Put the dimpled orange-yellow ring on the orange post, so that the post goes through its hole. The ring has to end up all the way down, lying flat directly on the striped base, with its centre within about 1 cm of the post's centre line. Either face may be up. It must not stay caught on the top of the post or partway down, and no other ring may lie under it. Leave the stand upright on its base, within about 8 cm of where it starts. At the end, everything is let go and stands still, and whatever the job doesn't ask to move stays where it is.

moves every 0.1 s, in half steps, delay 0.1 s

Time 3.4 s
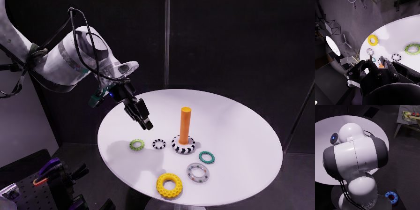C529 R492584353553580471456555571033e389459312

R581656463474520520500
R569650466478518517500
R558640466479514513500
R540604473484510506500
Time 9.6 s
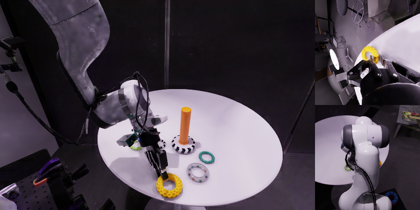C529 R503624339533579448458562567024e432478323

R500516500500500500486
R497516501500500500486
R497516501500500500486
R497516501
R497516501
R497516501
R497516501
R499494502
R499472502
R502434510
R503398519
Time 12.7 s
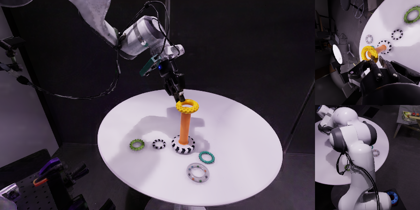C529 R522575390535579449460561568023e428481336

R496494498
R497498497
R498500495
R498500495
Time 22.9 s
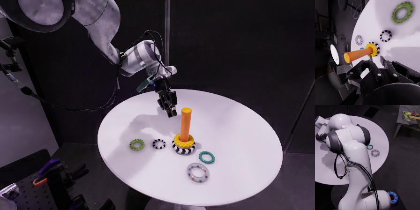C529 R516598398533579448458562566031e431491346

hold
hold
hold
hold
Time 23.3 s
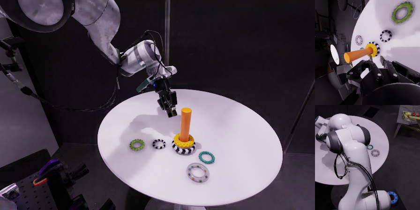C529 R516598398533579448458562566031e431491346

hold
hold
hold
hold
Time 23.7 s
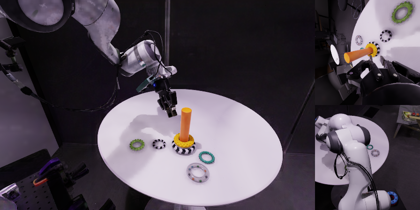C529 R516598398533579448458562566031e431491346

done
